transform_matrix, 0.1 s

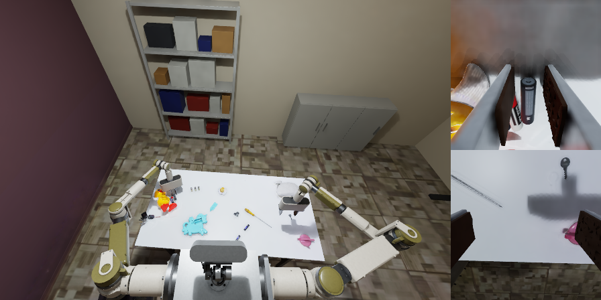R 382 -412 190, -3 1 -100, -2 -100 -1, 84. L 581 360 20, -13 1 -99, 45 -89 -7, 23. Camera -73 -5 1317, 65 -1 -76, 1 -100 2
right matrix: 0.999 -0.021 -0.025 0.382 -0.021 -1.000 0.008 -0.412 -0.025 -0.007 -1.000 0.190; gripper: 0.084
left matrix: 0.882 0.454 -0.128 0.581 0.459 -0.888 0.014 0.360 -0.108 -0.071 -0.992 0.020; gripper: 0.023

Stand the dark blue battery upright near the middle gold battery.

right matrix: 0.999 -0.023 -0.026 0.382 -0.023 -1.000 0.009 -0.412 -0.027 -0.009 -1.000 0.190
left matrix: 0.883 0.452 -0.128 0.581 0.458 -0.889 0.013 0.360 -0.107 -0.070 -0.992 0.017
